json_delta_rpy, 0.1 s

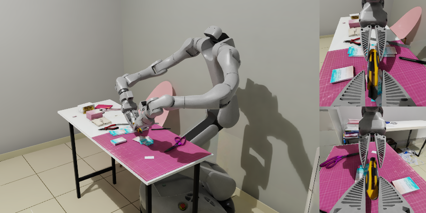R 514 1 86, -5 82 -57, 100 6 0, 35. L 510 66 89, 4 -74 -67, -100 -5 0, 45. Camera 982 1679 841, -33 -88 -34, -94 35 0

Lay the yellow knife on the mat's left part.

{"right": {"grip": 0.00}, "left": {"position": {"x": 0.0, "y": 0.2, "z": -0.3}, "rotation": {"roll": -0.1, "pitch": 0.2, "yaw": 0.1}, "grip": 0.27}}
